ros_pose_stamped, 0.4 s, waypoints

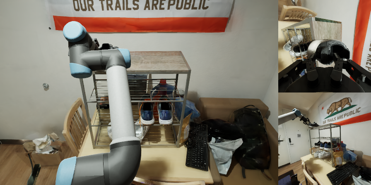R 599 183 725, 75 -8 -66, 65 -8 75, 52. Camera -298 -15 1090, 84 -1 -54, -1 -100 0
pose: {position: {x: 0.5992, y: 0.1833, z: 0.7249}, orientation: {x: 0.681, y: 0.604, z: 0.277, w: 0.307}}
gripper: {position: 0.0517}

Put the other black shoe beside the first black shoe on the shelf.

pose: {position: {x: 0.6006, y: 0.1822, z: 0.7282}, orientation: {x: 0.681, y: 0.604, z: 0.277, w: 0.307}}
gripper: {position: 0.0000}
